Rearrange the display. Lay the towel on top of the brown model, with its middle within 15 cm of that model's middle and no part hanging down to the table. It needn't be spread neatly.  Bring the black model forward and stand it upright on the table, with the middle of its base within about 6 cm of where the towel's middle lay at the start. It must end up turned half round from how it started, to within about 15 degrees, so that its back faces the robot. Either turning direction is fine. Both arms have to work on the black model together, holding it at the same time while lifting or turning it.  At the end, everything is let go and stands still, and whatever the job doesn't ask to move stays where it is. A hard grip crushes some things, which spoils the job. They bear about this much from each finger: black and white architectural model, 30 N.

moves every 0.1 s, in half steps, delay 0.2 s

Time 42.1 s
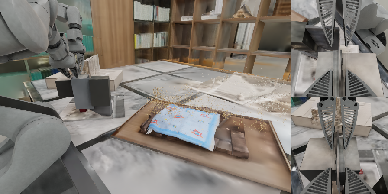C523 R407552454491565575599501512029e435502320 L405551470508591459401503486028e330441482

hold
hold
hold
hold
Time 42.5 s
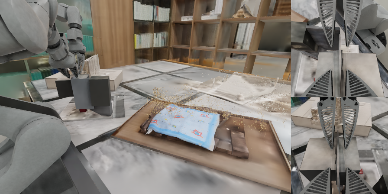C523 R407552454491565575599501511029e434502320 L405551469508591459401503486028e330440482

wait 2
R502488500 L500490500
R502474500 L500480500
R496462500 L500470502
R494458500 L500466504
R514474496498470498540e606480529 L508480490502478500500
R536494492496442494540e710442543 L516494478502458498500
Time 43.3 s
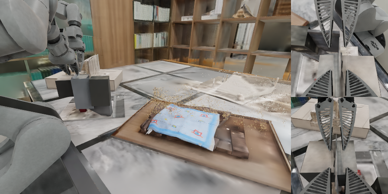C523 R406545453487566574599502515037e445499324 L407545468510591459401503483028e327435481

R586500502496434484540 L500506476500462502500
R598496505496434484540 L478522464496470508500
R600490511500434484534 L478526456494470508500
R598488515500434484518 L478530450494468506500
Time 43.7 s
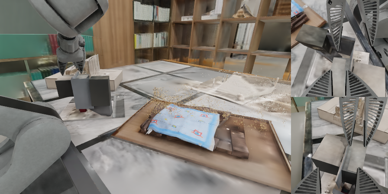C523 R413547450457570557581501559098e472486332 L413541468523591465409508460028e321430478

R590486513500434486505 L482534440492454506500e428546454
R580486514500432486500 L488532432492440506500e404580437
R572490510498432488500 L494526432492432504500
R566490508498430490500 L508514442494434502500
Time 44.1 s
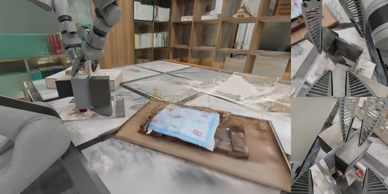C523 R428547449441575531545498589109e487469347 L415544460533590472428505431028e310436469

R556492504498438490500 L514510448496436500500
R546496502498444490500 L518504452498436498500e460588430
R530500502498460494500 L520502454498436498500
R518500502498474496500e478472556 L528496458498434498500
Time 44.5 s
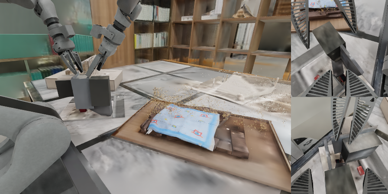C523 R439546450438578505506499600109e485462363 L418547451541590488465504406028e300453455

R510502498500488496500e498470528 L526492472498448496500
R508490510 L524488482500464496500
R504494504 L514494490500474498500
L508496492500480500500
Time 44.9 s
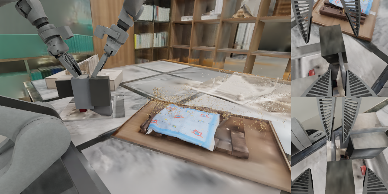C523 R440546450439580500498499600109e482459371 L422546446545590500495503400028e299468445

Re510474508 L504498506502486500500
Re512470508 L500500510504490500500
R508490508 L500502504502494500500
Le502496508
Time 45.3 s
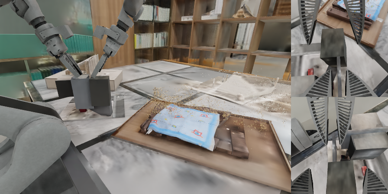C523 R440546450439580499498499600109e483457371 L423546445545589505505503400028e300470444

R502506494 Le502494510
R502506494 L500500506
R500500498 L500500506
R498498502 L500500506
